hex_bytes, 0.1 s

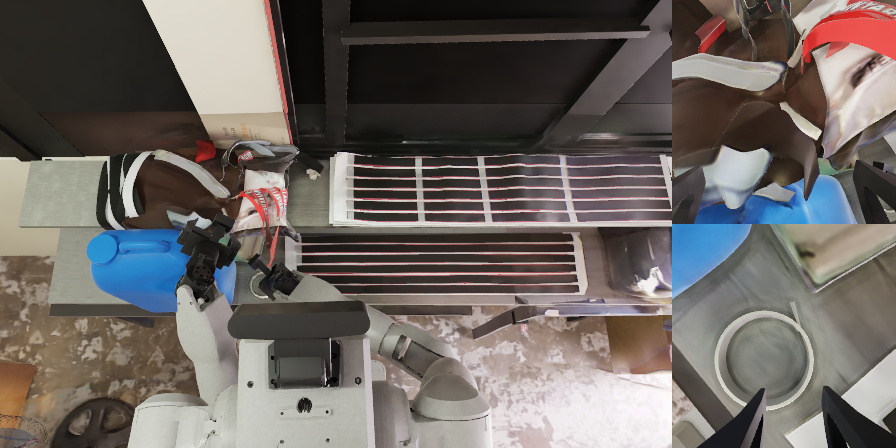R -209 1510 338, -35 90 27, 65 2 76, 35. L -300 1119 375, -3 62 78, 85 43 -31, 89. Camera 1580, 0 94 33, 100 0 0

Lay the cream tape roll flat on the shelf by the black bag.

7FA7DA824800800800993800800800800800800032
